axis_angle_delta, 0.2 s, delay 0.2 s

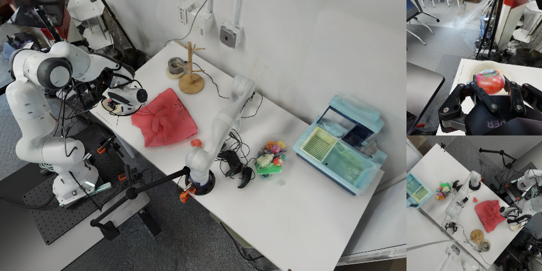R 354 292 105, -27 72 -64, 94 35 0, 58. Camera 194 -710 1355, 29 35 -89, 77 -64 0

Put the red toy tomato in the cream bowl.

position: 0.0 1.9 -6.0; rotation: -0.51 0.86 0.05 0.3; gripper: 1.8
